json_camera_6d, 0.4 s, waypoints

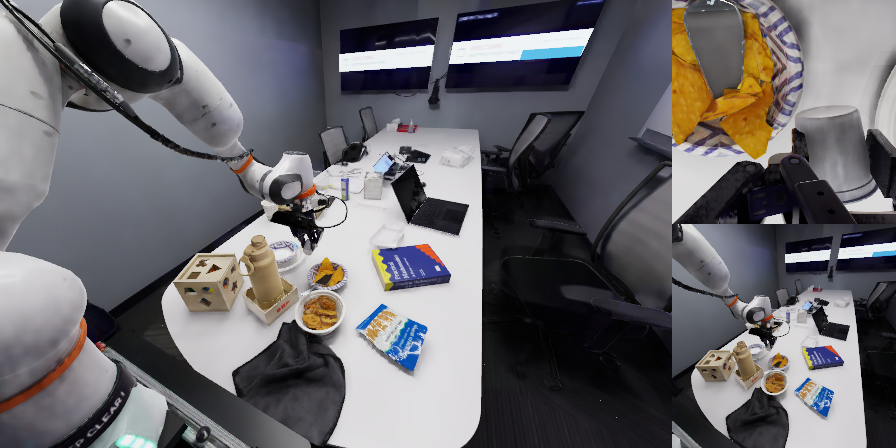R -103 83 862, 4 85 53, -89 -21 40, 39. Camera 641, -5 -85 -52
{"arm": {"position": [-0.103, 0.083, 0.862], "rotation": [-0.451, 0.489, -0.747, -0.892, -0.212, 0.400], "gripper": 0.039}}

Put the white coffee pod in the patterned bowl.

{"arm": {"position": [-0.231, 0.060, 0.950], "rotation": [-0.520, 0.469, -0.714, -0.852, -0.231, 0.469], "gripper": 0.000}}
